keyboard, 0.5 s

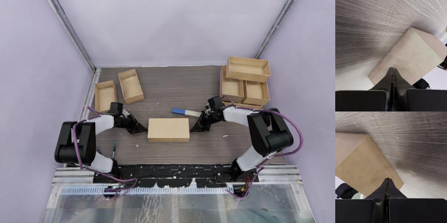R 119 826 348, -63 77 6, 68 59 -44, 0. L -147 822 352, 64 74 21, 51 -62 59, 0. Camera 856, -2 87 49, 100 3 0

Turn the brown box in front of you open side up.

R> a13 r12 s9 k2 l1 L> d15 r10 s12 k1
